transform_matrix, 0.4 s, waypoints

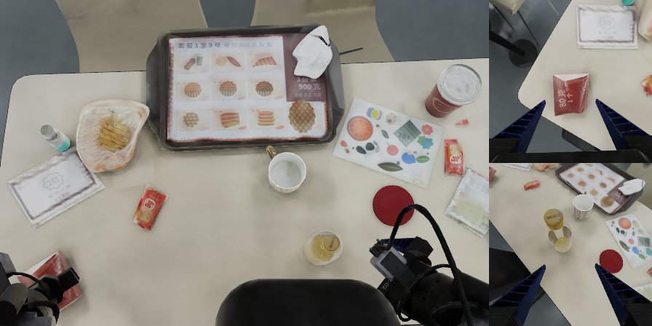R 196 -209 143, 42 47 -77, 75 -66 1, 99. L 153 424 78, 32 23 -92, 55 -83 -1, 103. Camera 138 24 1134, 25 0 -97, -1 -100 0
right matrix: 0.503 0.753 0.424 0.196 0.589 -0.658 0.470 -0.209 0.632 0.013 -0.775 0.143; gripper: 0.099
left matrix: 0.769 0.552 0.321 0.153 0.504 -0.833 0.227 0.424 0.393 -0.013 -0.919 0.078; gripper: 0.103

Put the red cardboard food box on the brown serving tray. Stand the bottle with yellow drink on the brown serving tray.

right matrix: 0.500 0.757 0.421 0.188 0.583 -0.654 0.483 -0.185 0.641 0.004 -0.768 0.132
left matrix: 0.767 0.554 0.323 0.154 0.505 -0.832 0.227 0.424 0.395 -0.011 -0.919 0.079
